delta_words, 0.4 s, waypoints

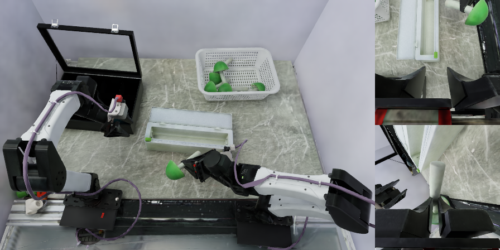R 16 828 321, -55 60 58, 27 79 -56, 9. L -186 757 421, 84 55 -4, -9 7 -99, 49. Camera 939, 2 87 50, 100 -2 0

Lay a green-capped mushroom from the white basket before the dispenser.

R right 5 down 19 away 2 tipaway 1 cw 2 tipright 1 close 7 L right 0 tipaway 0 close 1
